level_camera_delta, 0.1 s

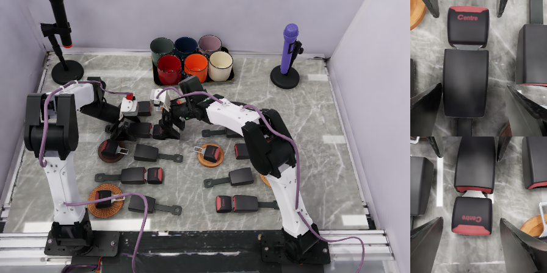R -88 914 550, -83 56 -1, 1 3 100, 69. L -178 927 547, 85 53 -4, -4 -2 -100, 73. Camera 963, 5 87 49, 100 -6 0

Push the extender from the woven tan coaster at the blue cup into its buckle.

R498443494501501502501 L498440502504499501501
